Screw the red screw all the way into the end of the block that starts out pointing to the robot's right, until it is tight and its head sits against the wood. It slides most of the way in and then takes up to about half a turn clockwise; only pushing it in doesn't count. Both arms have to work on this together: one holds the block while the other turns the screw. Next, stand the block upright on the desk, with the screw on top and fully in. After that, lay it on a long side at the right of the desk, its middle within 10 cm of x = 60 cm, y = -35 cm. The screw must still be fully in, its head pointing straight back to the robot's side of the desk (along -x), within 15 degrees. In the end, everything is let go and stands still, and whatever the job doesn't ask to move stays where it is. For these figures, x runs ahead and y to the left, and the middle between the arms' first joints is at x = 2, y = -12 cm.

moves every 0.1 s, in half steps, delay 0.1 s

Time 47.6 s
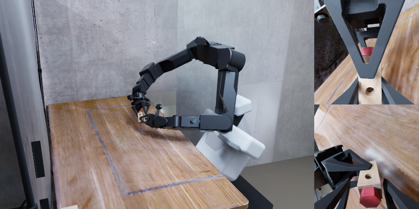C520 R477673685513569429422552536053e488623793 L476676684416507554548558566029e588662633

R488510492498486516500
R485506495500492511500
R484506497502496511500
R485504495502494513500
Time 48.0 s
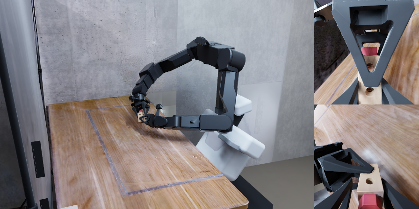C520 R477675683514569429416546528047e487623791 L475676683416507554548558566029e588662633

R489504496501494509460
R488500498502498505460e500500494
R489498500501500503468
R492496499499502502472
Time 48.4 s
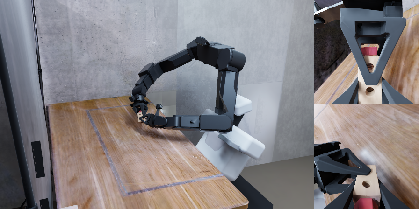C520 R477676683513570429413542525030e487623790 L475676683416506554547558567029e588662633

R492496499499502502472
R491498501499502502472
R493498502
R493496502
R494496500
R494498500
R496498501
hold
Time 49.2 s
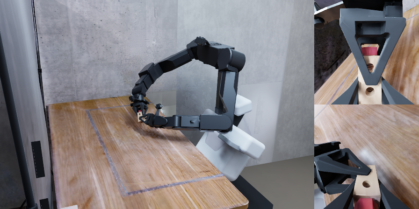C520 R476675682512569429413541525030e487623790 L475676683416506554547558567029e588662633

hold
L500500500500500500540
R500502500 L500500500500500500540
R492500510503502499490 L520498486500500500540
R484502520507502498490 L539496474499500502525
R476502543517506500490 L558496455500500500511
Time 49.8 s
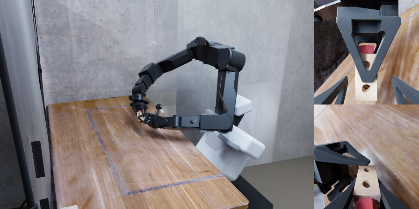C520 R476675682512569429412541526030e487623791 L477676682416507554548558566071e590661632

R465502562526512499490 L564490451500500500505
R473494552519508500490 L544484467
R492494542519506500490 L541482468
R505506546528506499490 L548480462
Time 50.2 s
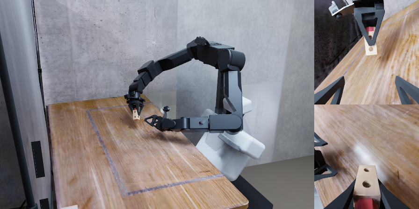C520 R469675692506579438416537539030e486619794 L487676674416508554548558566079e600658626

R508502537522502499490 L542486464
R500500542523504500490 L532490463
R501506551532508501490e497486509 L528480470
R505510557534510499490e497486508 L523480472
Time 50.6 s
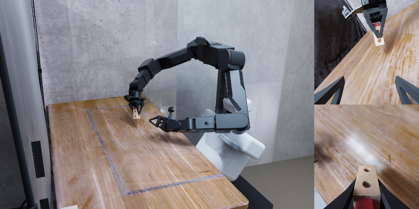C520 R469677700504588454418530550030e485616795 L494674668417507555548558566079e607655622

R508510554532510499490 L517488470
R508512554534508499490 L507490487
R506512555535508502490 L505494498
R508522554534508499490 L504494499
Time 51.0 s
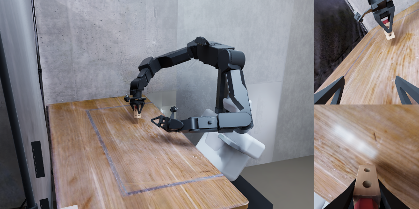C520 R469679710501597476424517563030e485613795 L496673663416508554548558566079e610652620

R510526548530508498490 L504494499
R510520531522504499490 L503494499
R508518518515500501490 L503494499
R507518511513500500490 L503496499
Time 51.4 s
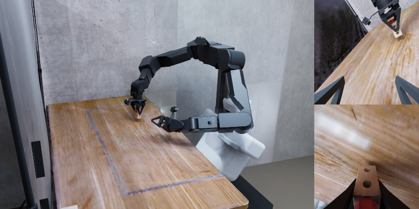C520 R469684719501600493429506570030e484611794 L496673664417507555548558566079e610652620

R510522508511500500490 L502496501
R507518505509500499490
R504520506507500498490e495488483
R505524504e495490483
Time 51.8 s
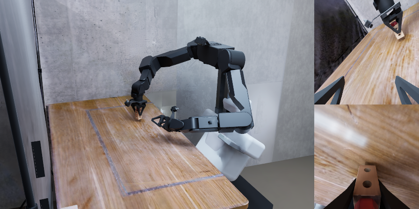C520 R470686721501600497429502571030e484612792 L497672664417507555548558566079e610652620

R503518503506498500490
R501508498
R503510499
R502514501
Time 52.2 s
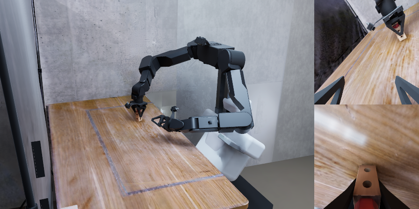C520 R471689721502600499429502571030e483611791 L497672664417507555548558566079e610652620

R504514501
R506510502
R506508500
R506508500
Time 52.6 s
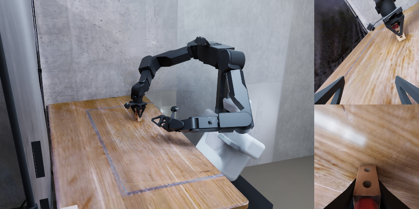C520 R470689721501600499430501571030e483611791 L497672664417507555548558566079e610652620

R506510500
R506510500
R506506500
R506506502
R504504501
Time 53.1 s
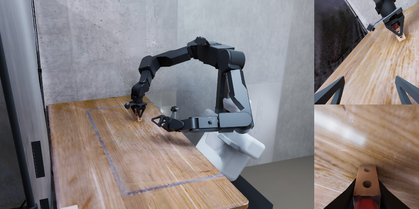C520 R470690721501600500430501571030e483611790 L497672664417507555548558566079e610652620

R504504501
R501502503500500500522
R499500502500502500522
R501490503510502491540
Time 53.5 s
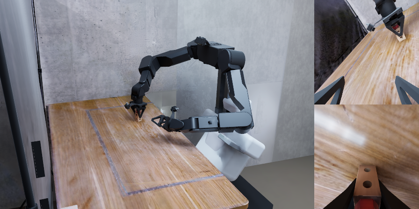C520 R470690721501600500429500571039e483611789 L497672664417507555548558566079e610652620

R500478500517500481527
R492472493520500480517
R480464491521504484506e487446440
R480474497521504482500e491448437
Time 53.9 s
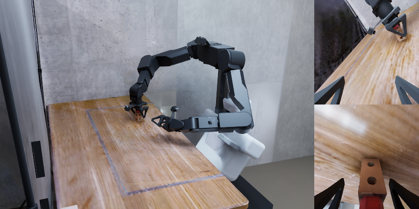C520 R473688722515598513429502571075e482608783 L497672664417507555548558566079e610652620

R478480503523500483500
R481494500521504482500
R485504501523504483500e505486432
R488508498518504485500e506478430
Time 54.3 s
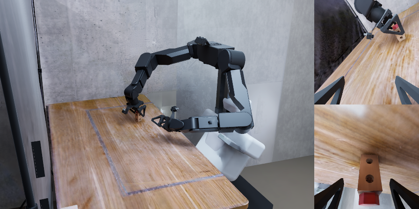C520 R472686722530591529429501570076e482602771 L497672664417507555548558566079e610652620

R480504502515502493500
R480496503507504498500
R481494506
R490490503
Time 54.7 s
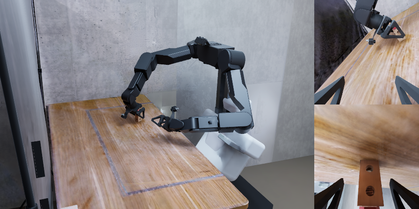C520 R471689722536586537429500570076e483601761 L497672664417507555548558566079e610652620

R493490502
R493490502
R493490502
R496492501
R497496501
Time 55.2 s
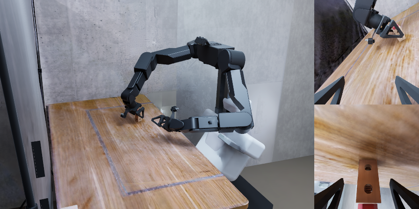C520 R470688722535586537429499570076e483600761 L497672664417507555548558566079e610652620

hold
hold
hold
hold
hold
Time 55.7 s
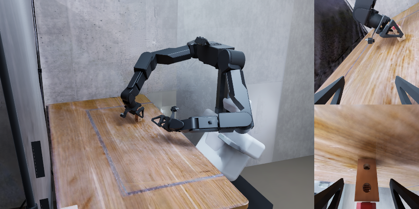C520 R470688722536586536429499571076e483600761 L497672664417507555548558566079e610652620

hold
hold
R501500498500500500460
R501500498500500500460
R501494498495502509460
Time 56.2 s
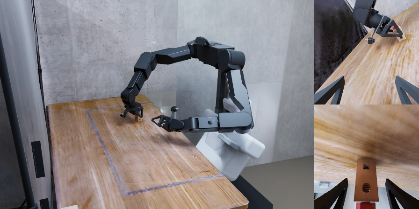C520 R470688722536586536429499571052e483599762 L497672664417507555548558566079e610652620

R499486497490504516460e493462513
R497476501486504522471e491450531
R490472509487502531472
R500480513484502528472
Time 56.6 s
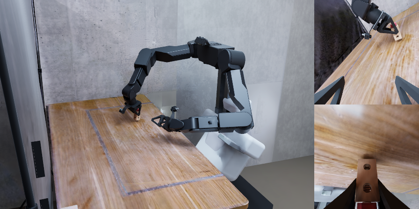C520 R467684722522594526435495576030e481593767 L497672664417507555548558566079e610652620

R502484511482502526490
R499480504480500527490
R492476504479502529490
R488480509479502529490
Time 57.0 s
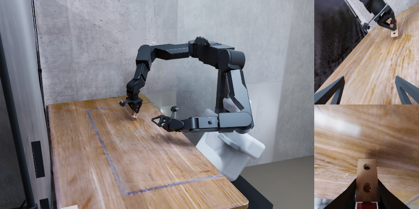C520 R464681724502599512440491580030e480590778 L497672664417507555548558566079e610652620

R488486509481502529490
R488490511481504529490
R490494509480504527490e505532557
R491502514481504525490e507540558
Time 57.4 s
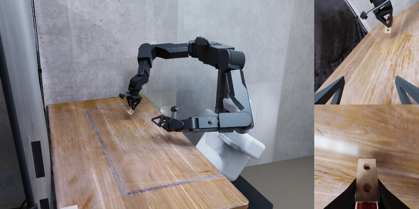C520 R457676726477597499446488584030e481591789 L497672664417507555548558566079e610652620

R494514517481506523490
R490514518482504526490
R486510514481504525490
R484514522481506525490
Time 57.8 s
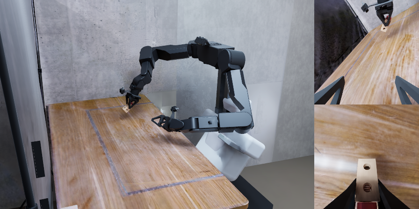C520 R452676729459591488452490587030e482596798 L497672664417507555548558566079e610652620

R481518523481506525490
R481522523482506526490
R477524522482508527490
R477530524480508527490e528572540
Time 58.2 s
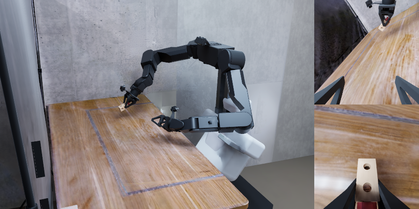C520 R445677733440577478458493591030e486605806 L497672664417507555548558566079e610652620

R473536529482508526490e533574537
R470550536484510522490
R469552534487510519490
R475548529492510516490
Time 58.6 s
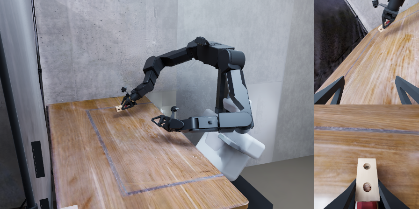C520 R439681736425560471463498593030e491617813 L497672664417507555548558566079e610652620

R484542522496506511490
R494538511496504505490
R498534506
R500530500499502502490
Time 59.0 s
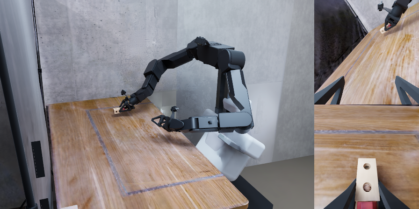C520 R435687741420552472467499594030e494623814 L497672664417507555548558566079e610652620

R502528494
R507522487497498501490
R508524488
R508526490
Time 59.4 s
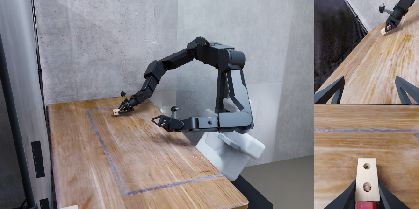C520 R434689742418551472467499595030e494625814 L497672664417507555548558566079e610652620

R508528490
R510522489
R510516489
R510512489
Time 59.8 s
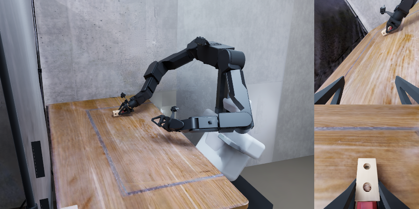C520 R434692742418551472468499595030e495626813 L497672664417507555548558566079e610652620

R508512488
R508512488
R510510491
R506506496
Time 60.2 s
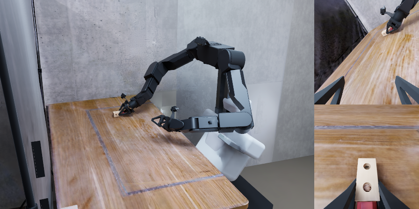C520 R435693741419551472467500594030e495627813 L497672664417507555548558566079e610652620

hold
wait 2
R499500502500502500532
R501500504500502500532
R506488502500500500538
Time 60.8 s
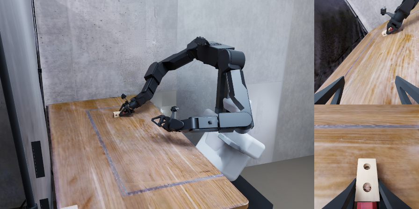C520 R435693741419551472467500594043e495628813 L497672664417507555548558566079e610652620

R509476503500500500518
R523448506500500500506
R531424515
R534410518
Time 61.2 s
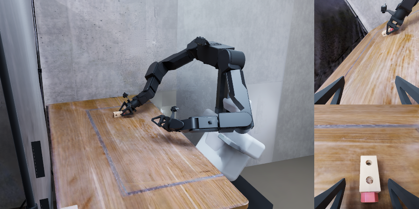C520 R440688742419552474469499595070e496626815 L497672664417507555548558566079e610652620

R537408515497496503500
R540430508497496501500
R533446508e510484531
R518468504e508492520
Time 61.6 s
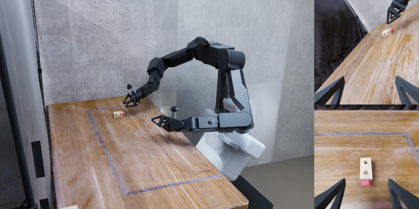C520 R446676744419551473468499595070e496621821 L497672664417507555548558566079e610652620

R506482506
R504502514
R504502514
R504502514
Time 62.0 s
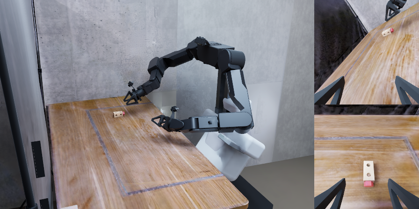C520 R446672744418550472467500595070e497620822 L497672664417507555548558566079e610652620

R503502510
R501500504
hold
hold
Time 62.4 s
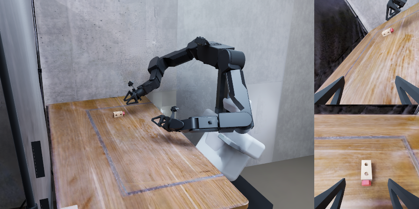C520 R446672745418550472468500595070e497620823 L497672664417507555548558566079e610652620

hold
hold
hold
hold
